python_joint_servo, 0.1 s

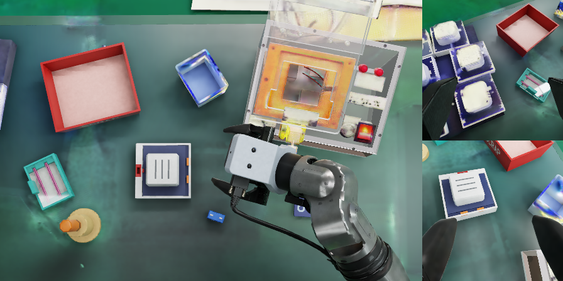R joints -26 -37 14 -30 2 50 60, 259 -44 114, 27 75 -60, 96 -28 8, 67. L joints 3 58 53 -2 -9 46 -84, 228 344 194, 70 -39 -60, -46 -89 3, 82. Camera 169 -15 859, 15 -2 -99, -1 -100 1
right.servo_j([-0.455, -0.639, 0.248, -0.528, 0.033, 0.866, 1.055])
right.gripper.move(0.067)
left.servo_j([0.044, 1.013, 0.931, -0.032, -0.165, 0.805, -1.464])
left.gripper.move(0.082)

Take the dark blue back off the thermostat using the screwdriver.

right.servo_j([-0.585, -0.496, 0.463, -0.197, 0.007, 0.604, 1.070])
right.gripper.move(0.066)
